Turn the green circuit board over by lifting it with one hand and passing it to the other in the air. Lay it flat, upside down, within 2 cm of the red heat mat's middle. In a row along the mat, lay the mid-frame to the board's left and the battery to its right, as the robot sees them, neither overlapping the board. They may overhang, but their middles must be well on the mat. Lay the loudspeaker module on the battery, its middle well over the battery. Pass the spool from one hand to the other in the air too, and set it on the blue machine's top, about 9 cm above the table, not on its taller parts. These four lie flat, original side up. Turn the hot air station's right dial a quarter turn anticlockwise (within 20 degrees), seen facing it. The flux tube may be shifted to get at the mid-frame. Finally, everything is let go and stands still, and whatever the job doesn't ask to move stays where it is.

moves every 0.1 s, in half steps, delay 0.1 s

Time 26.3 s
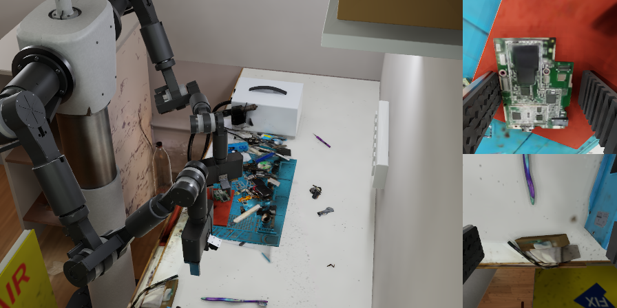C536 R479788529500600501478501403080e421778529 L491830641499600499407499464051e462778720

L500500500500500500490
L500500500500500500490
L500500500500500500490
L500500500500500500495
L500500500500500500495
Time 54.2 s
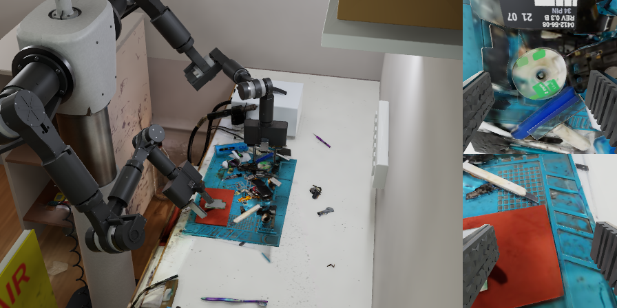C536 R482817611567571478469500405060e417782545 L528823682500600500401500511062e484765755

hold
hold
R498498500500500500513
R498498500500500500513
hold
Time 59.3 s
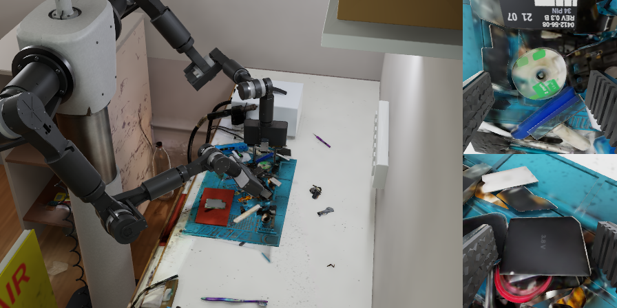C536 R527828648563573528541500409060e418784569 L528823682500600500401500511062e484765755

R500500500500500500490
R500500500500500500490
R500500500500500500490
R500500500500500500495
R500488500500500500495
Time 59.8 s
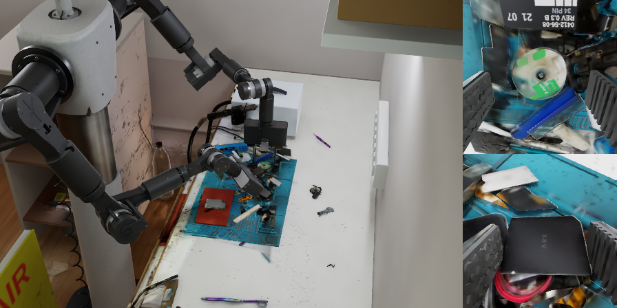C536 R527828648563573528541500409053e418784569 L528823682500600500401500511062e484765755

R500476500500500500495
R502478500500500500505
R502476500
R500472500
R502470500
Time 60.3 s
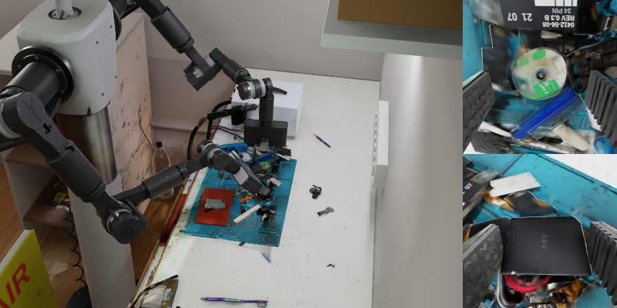C536 R526824648562573528541500409053e419783569 L528823682500600500401500511062e484765755

R502472502e518488488
R502472502e519488486
R502482498
R502494498
hold
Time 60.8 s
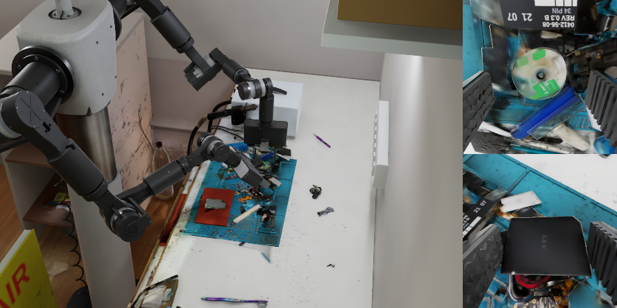C536 R526818648562573528541500409053e421781567 L528823682500600500401500511062e484765755

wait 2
R498498500e500500500
R491498498500504502500e503498493
R481498496498506502500e505496485
R472496492496508501500e507496476
R464496485498512502500e510494469
R457496480498514502500e511492463
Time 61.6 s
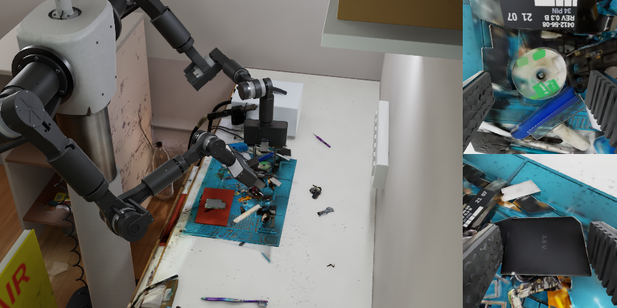C536 R521818647562575524535501406053e423780564 L528823682500600500401500511062e484765755

R451498473496514501500e513488456
R446500468496516501500e513486454
R442502459496520499500e514484452
R441504453497520496500e514482448
R440504447497520496500e514482448
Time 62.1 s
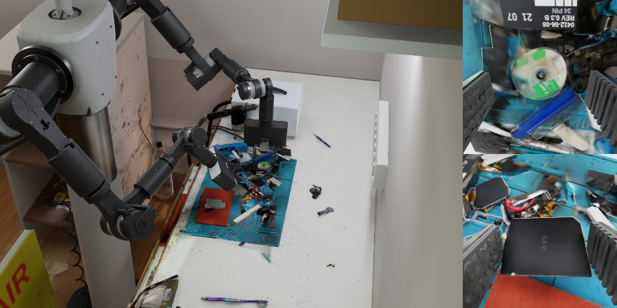C536 R507818639564576512518500402053e426777553 L528823682500600500401500511062e484765755

R439506441497522496500e514480450
R442506439499522494500e512478452
R446504440499520494500e510478453
R451502443499518494500e508480460
R458500447501514494500e507482464
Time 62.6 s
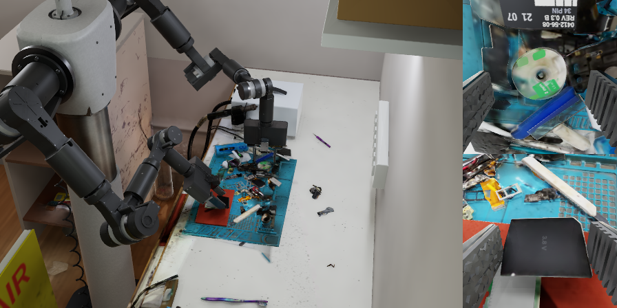C536 R492820623567574497496500400053e429773541 L528823682500600500401500511062e484765755

R466502456501512494500e506484468
R476502462499510496500e504488479
R486500481e503492487
R494500493e501496494
hold
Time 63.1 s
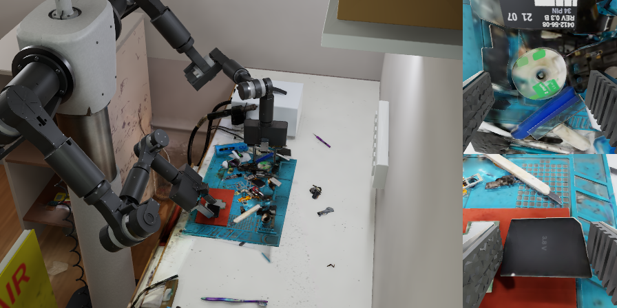C536 R485820614569571491488500401053e430770535 L528823682500600500401500511062e484765755

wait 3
R500514500e496504499
R502538500e488512501
R502546500e486514501
R500526498e492508500
R500508498
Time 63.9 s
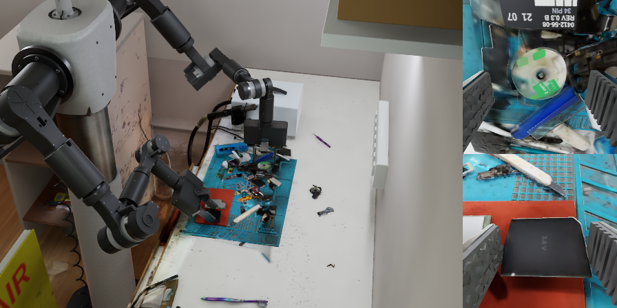C536 R486825614570571492488500401053e428771535 L528823682500600500401500511062e484765755

hold
hold
hold
R500498500500500500514
R500498500500500500506
R500486500
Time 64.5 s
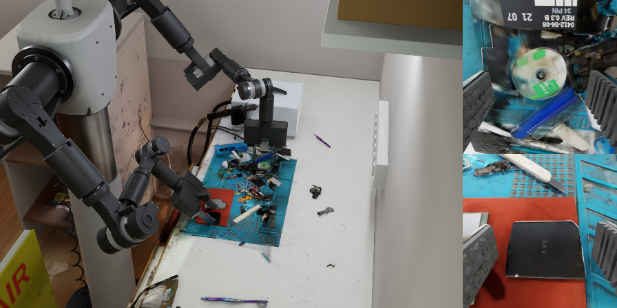C536 R486826614570571492488500401062e428771535 L528823682500600500401500511062e484765755

R498476500
R500472502
R502472502e522478497
R502470500e524474497
R502468500
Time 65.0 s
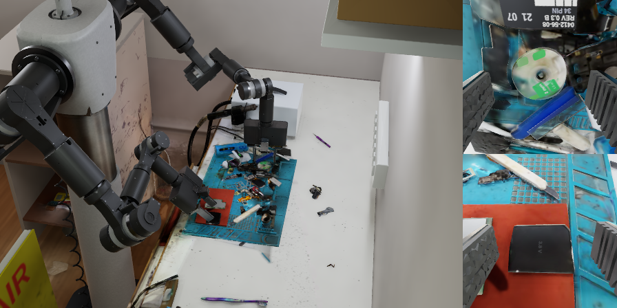C536 R485821614569572491487500401060e430769534 L528823682500600500401500511062e484765755

R502468502
R502480502
R500492502
Re510490500
Re510490498
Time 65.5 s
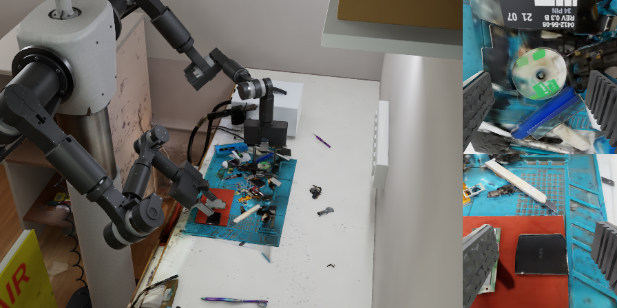C536 R485816614569572491487500401060e433766534 L528823682500600500401500511062e484765755

R502496500
hold
hold
hold
R500498500500500500472
R498498500500500500472
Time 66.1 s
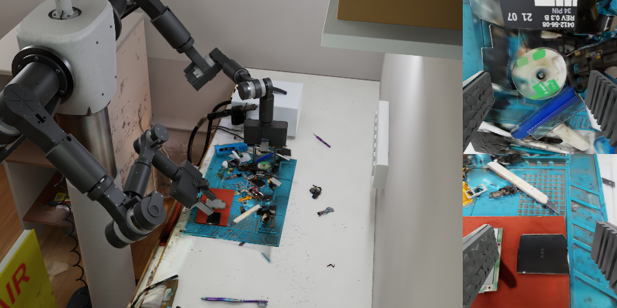C536 R485816614569571491488500401053e434765534 L528823682500600500401500511062e484765755

R500500500500500500487
hold
hold
hold
R507502513500496500500e502502508
R524510546497490505500e507504533
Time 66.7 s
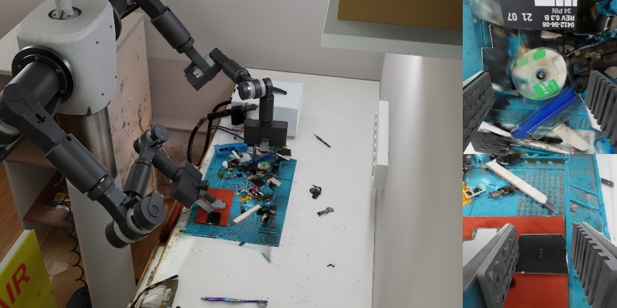C536 R485816614569571492488500401034e434765536 L528823682500600500401500511062e484765755

R542520585494482511500e514506567
R557522623495474515500e518504594
R559520645496470519500e517500611
R553514656500468518500e515496619
R541510657504468518500e510490616
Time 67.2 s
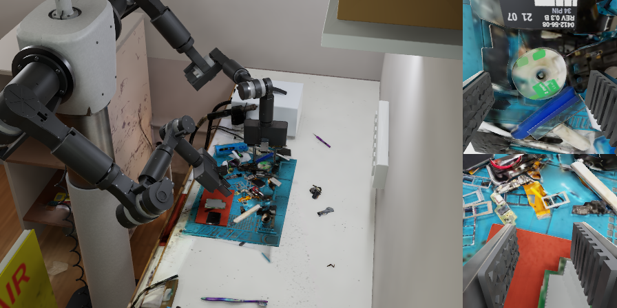C536 R499821641561579503512495401034e438765554 L528823682500600500401500511062e484765755

R528506641505470515500e504488605
R516500613504478511500e501488584
R504500569504488507500e499490553
R500498531503494504500e499496523
R499498506
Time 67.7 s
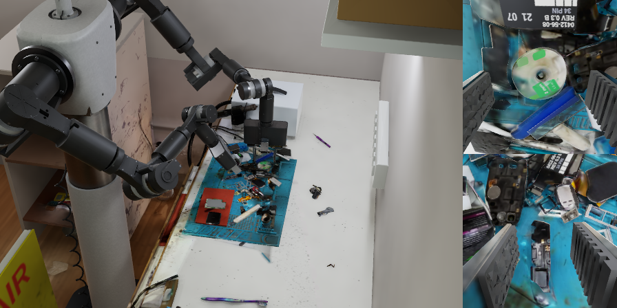C536 R504822669551584517532500405034e439763575 L528823682500600500401500511062e484765755

hold
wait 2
R500518500500502500500e495506505
R500550502500504500500e486514511
R498556502e484516514
R494530501e489510508
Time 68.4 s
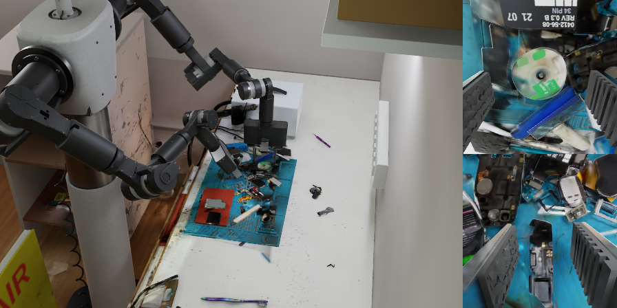C536 R505828669551584517531500405033e438764576 L528823682500600500401500511062e484765755

R496508499
R496512503e495504507
R498506502
hold
hold
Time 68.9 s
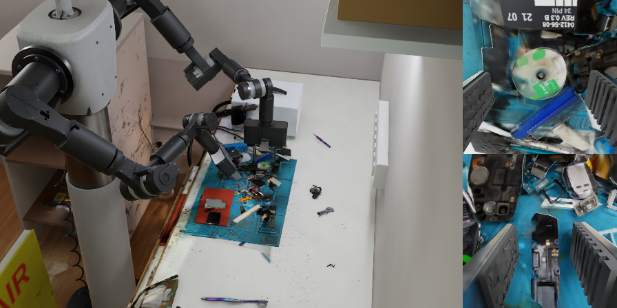C536 R505829670551584517531500405033e437765577 L528823682500600500401500511062e484765755

hold
R498502498500502500495
R498502498500502500495
R498502500500500500494
R498502500500500502494
R500502500500500502494
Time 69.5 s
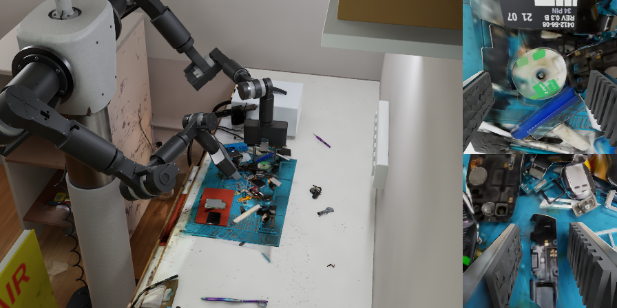C536 R505829669551584516531500405029e437765577 L528823682500600500401500511062e484765755

R500502500500500500494
R498500500500500500494
R498500500500500500494
R498500500500502500494
R496498501500502502494
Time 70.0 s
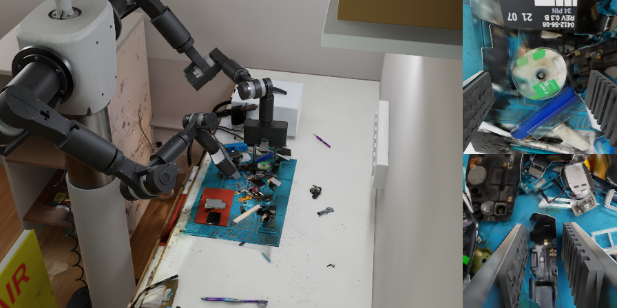C536 R505829669551585516531500405021e437765577 L528823682500600500401500511062e484765755

R498498500500500502494
R500500500500500500494
R500500500500500500494
R498500500500500500495
R500500500500500500495
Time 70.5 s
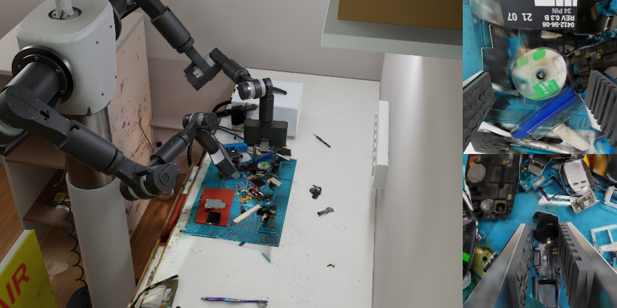C536 R504829669550585516530500405017e437765577 L528823682500600500401500511062e484765755

R500488500500500500507
R500476500
R500476500
R502476500
R502472500
R502470502
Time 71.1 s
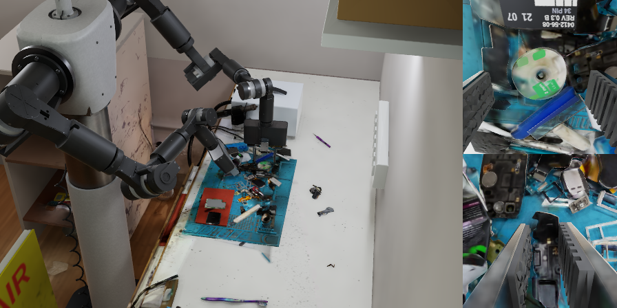C536 R503825669550585516531500405017e438764576 L528823682500600500401500511062e484765755

R502474502
R500474500
R500484500
R502494502
hold
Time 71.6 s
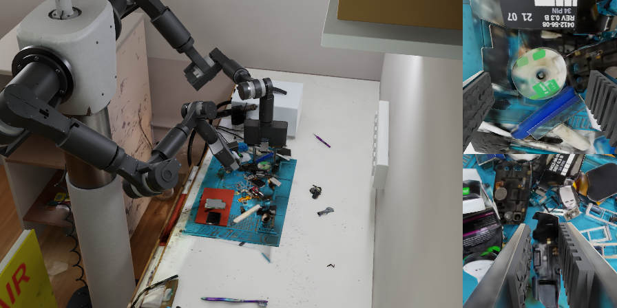C536 R503819669550585516531500405017e439762576 L528823682500600500401500511062e484765755

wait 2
R496500491502502500500e496508491
R490504463502508502500e484526473
R484508424503518504500e467548452
R475512389503526504500e449564435
R467512364500530502500e437572423
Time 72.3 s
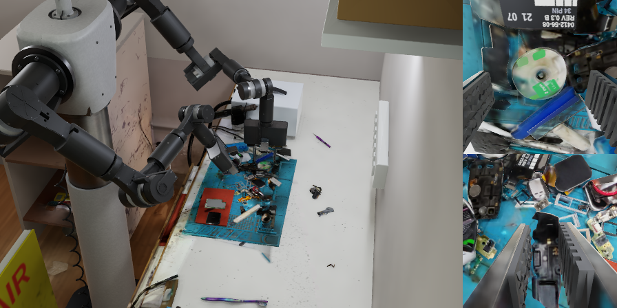C536 R502819659551585513522501402017e435768569 L528823682500600500401500511062e484765755

R461512343500536502500e423572418
R457510337500538500500e420566419
R456506348498534500500e423554426
R459504376498528498500e435538442
R471504422498518498500e458522464
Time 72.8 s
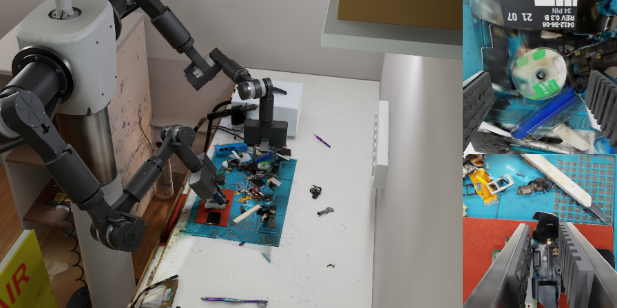C536 R492819621553585496491501400017e418783551 L528823682500600500401500511062e484765755

R485504468498506500500e483510485
R496500493
hold
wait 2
R498516500e493504497
R494544501e481510496
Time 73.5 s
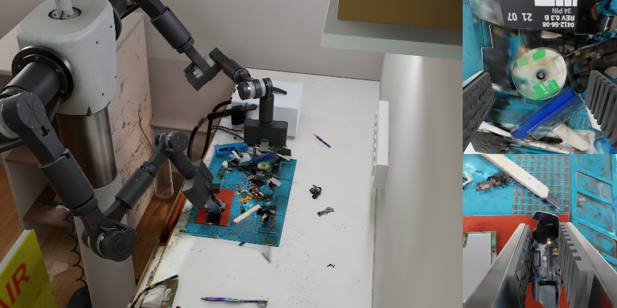C536 R490820614553585493486500401017e413786547 L528823682500600500401500511062e484765755

R491552498e476512495
R493528497e487506497
R498506498
hold
hold
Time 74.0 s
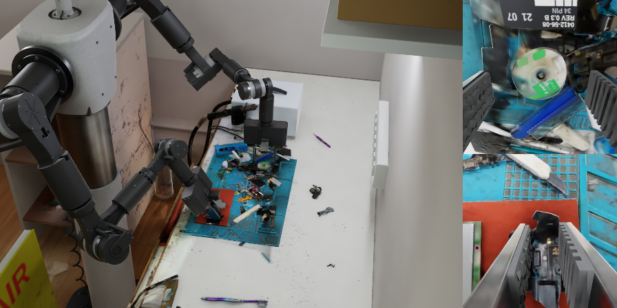C536 R489826614553585493486500401017e410787546 L528823682500600500401500511062e484765755

hold
R500500500500500500514
R500500500500500500512
R500488500
R500476500
R500472500e523486491
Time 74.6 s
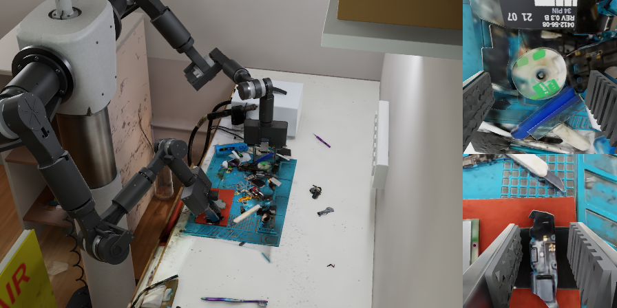C536 R488826613552585492486500401030e411787546 L528823682500600500401500511062e484765755

R502470502e527482490
R504468501
R502470502
R502470500
R502478500
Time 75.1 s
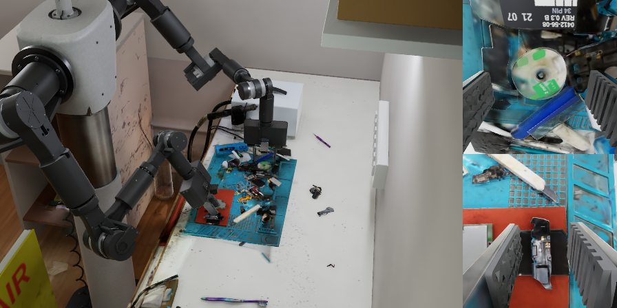C536 R488819613552585492485499401030e415784545 L528823682500600500401500511062e484765755

R502492502e515488493
Re512490491
hold
hold
hold
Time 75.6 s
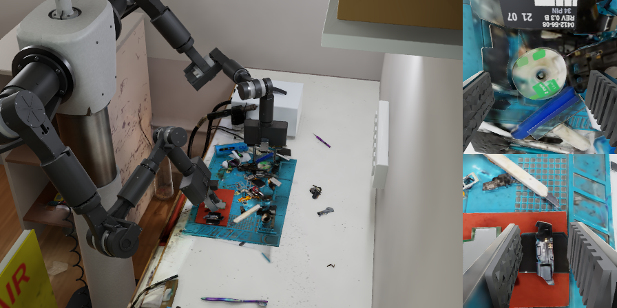C536 R488816614552585493486500401030e417783545 L528823682500600500401500511062e484765755

L502516500e498504498
L502546502e490512500
L501554504e488514501
L497528505e494508499
L498506502
hold
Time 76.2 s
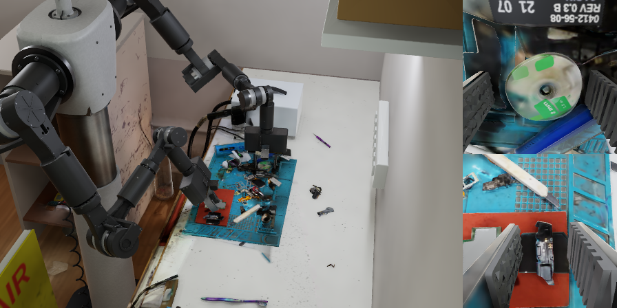C536 R488816614552585493486500401030e417783545 L529830682500600499401500511062e483767755

hold
hold
R500500500500500500540 L500500500500500502495
R500500500500500500540 L500500500500500500495
R500500500500500500535 L500500500500500500492
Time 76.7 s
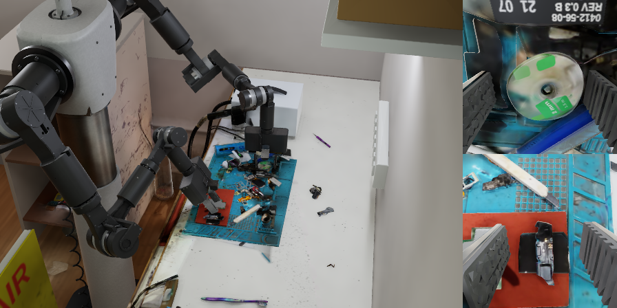C536 R488816614552585493486500401056e417783545 L529830682500600500401500511060e483767755

R500500500500500500514 L498502500500500500492
L500500500500500500492
L500500500500500500492
L500500500500500500492
L500500500500500500492
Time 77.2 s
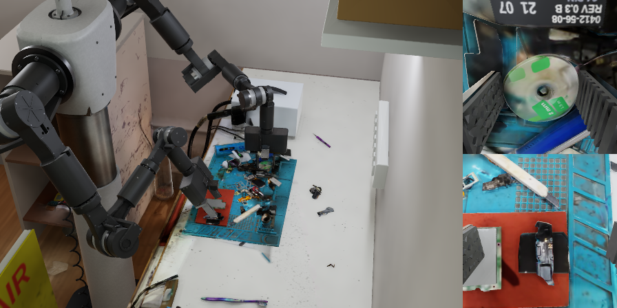C536 R488816614552585493486500401080e417783545 L529830682501600499401501511048e483767755

L500500500500500500495
L500500500500500500495
R500488500 L500488500500500500506
R500476500 L500476500
R500476502 L502476500
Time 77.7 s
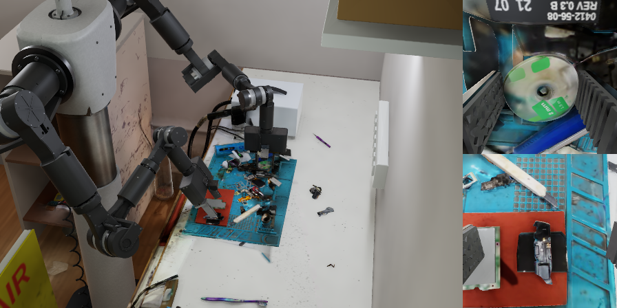C536 R488815613552585492486500401080e418782545 L529829683500600500401500511047e483767755

R502474500 L502476500e494508489
R500472502e527478492 L502472500e491510486
R502470502e530474489 L499472494
R504470499 L499474496
R502472500 L502474498
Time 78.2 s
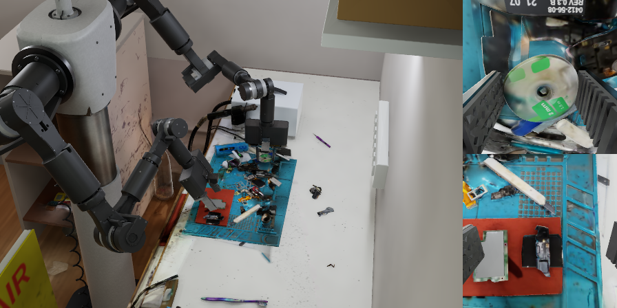C536 R488809613552585492486500401080e423779544 L529823684500600501401500511047e483767754

R502484502 L502484498
R502494502e509490496 L502494500
Re507492494
hold
hold
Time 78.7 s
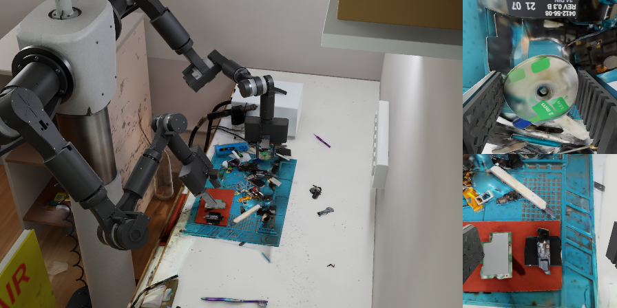C536 R488806614552585493486500401080e425777544 L529821684500600501401500511047e484765752

hold
L501488475e508488482
L500458412496504503500e529454435
L496414345496508503500e549410381
L492376307498508500500e549370347
L485362313500506498500e534352344
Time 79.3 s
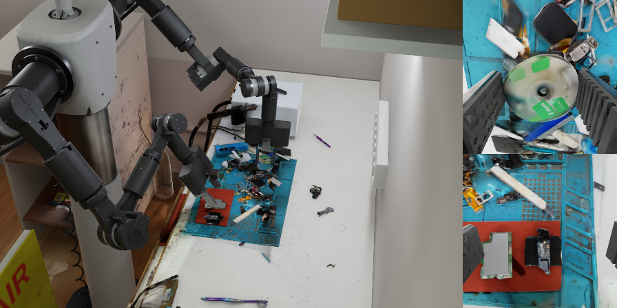C536 R488806614552585493486500401080e425777544 L528810663497600499401497513047e489755739

L480368345503506493500e515360366
L483408401503504493500e502404414
L491458459e498458464
L498488490
hold
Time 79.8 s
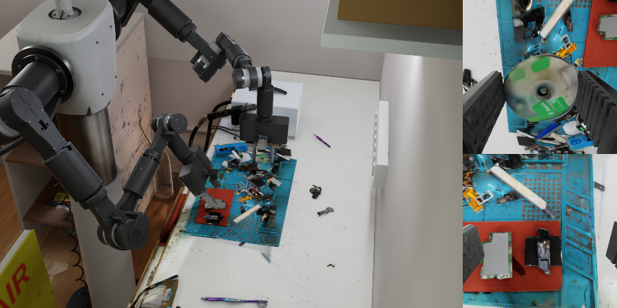C536 R488806614552585493486500401080e425776544 L524787635500600500401500516047e493730713

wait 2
R503502504500502498500e503498504
R513506512496506491500e511492514
R527508521488510482500e522484528
R538504535484510471500e533476542
R546492545483508459500e539468549
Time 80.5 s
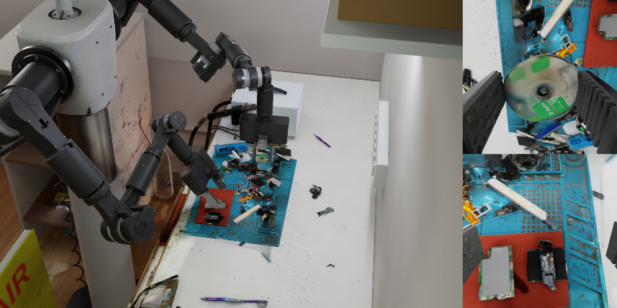C536 R492807616560578484479496402080e428774547 L524787635500600500401500516047e493730713

R556476552483504446500e544462554
R559456557483498438500e545456556
R558438563486492433500e543454556
R551426569490486433500e540454553
R538426565492482440500e532458546
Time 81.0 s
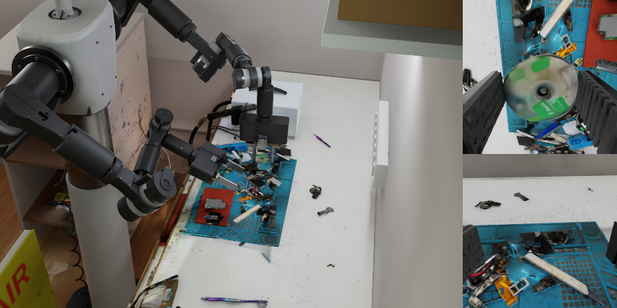C536 R507797629591534476475497403080e438765560 L524787635500600500401500516047e493730713

R526436556494484454500e524466536
R512462536497490474500e513480522
R504482518498494490500e506490509
R501496504
hold
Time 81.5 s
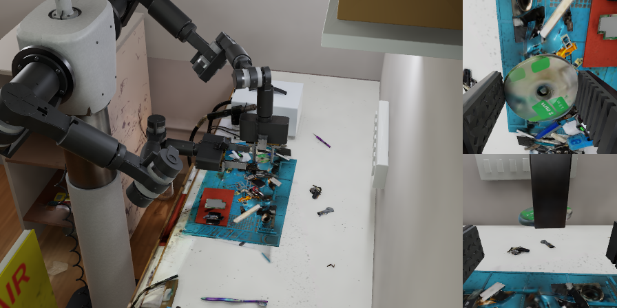C536 R512786638599506484484500401080e443758567 L524787635500600500401500516047e493730713

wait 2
R530500496e504494499
R585498486e515478495
R595494478e517474492
R551492481e509486496
R509496494
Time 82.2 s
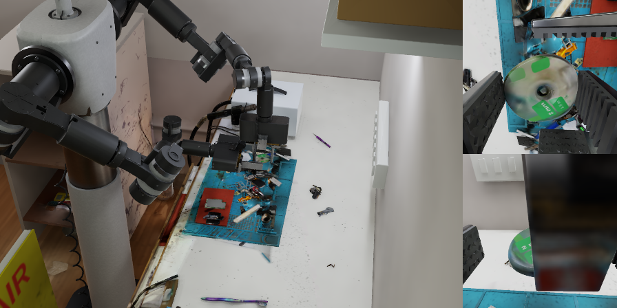C536 R526786636599506485485500401080e445755566 L524787635500600500401500516047e493730713

hold
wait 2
R500500500500500500495
R500500500500500500495
R500500500500502500490
R500500500500502500490
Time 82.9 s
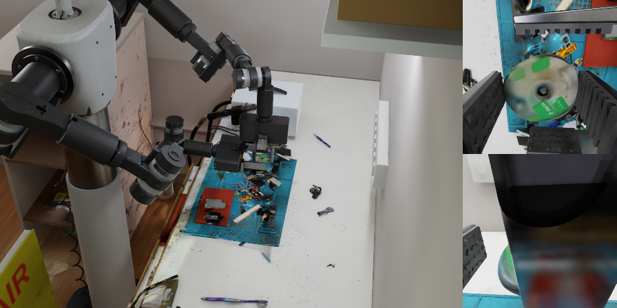C536 R527786636599506484484500401074e446755566 L524787635500600500401500516047e493730713

R500500502500500500490
R502500500500500500490
R500500498500500500490
R500500500500500500490
R500500500500500500490
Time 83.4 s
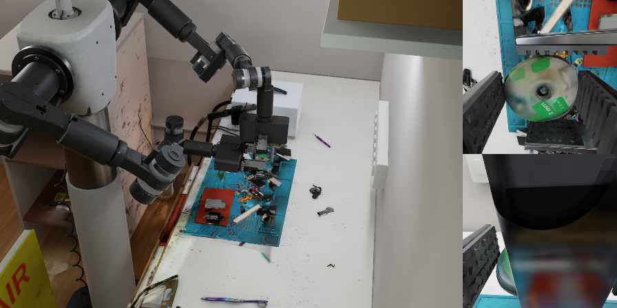C536 R527786635599506484484500401057e446755566 L524787635500600500401500516047e493730713

R500500500500500500490
R500500500500500500490
R500500500500500500495
R500500500500500500495
R500500500500500500495
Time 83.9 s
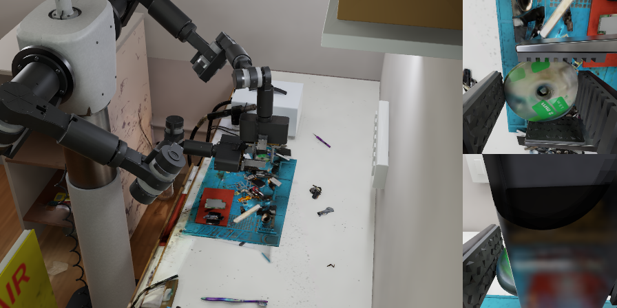C536 R527786635599506484484500401052e446755566 L524787635500600500401500516047e493730713

R500500500500500500505
hold
hold
L500500500500500500514
L500498500500500500510
L500486500e490518490
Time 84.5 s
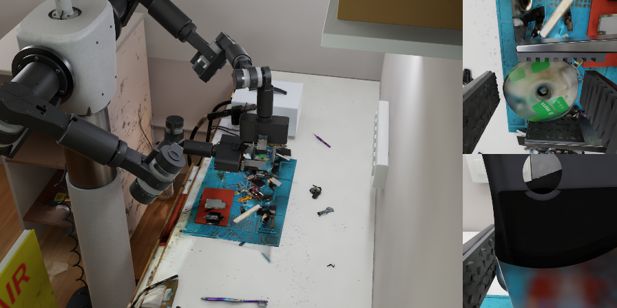C536 R527786635599506484484500401052e446755566 L524787635500600500401500516057e493730713

L500476500e487516486
L495480495
L497476496
L500472498
L502468498
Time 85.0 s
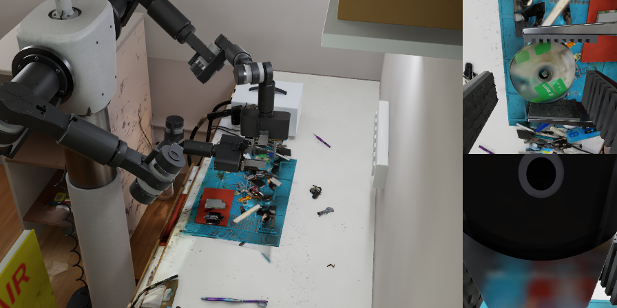C536 R527786635599506484484500401052e446755566 L525783636499600501401499516058e491731712

L502470500e496498491
L500482500e494506493
L495496495
hold
hold
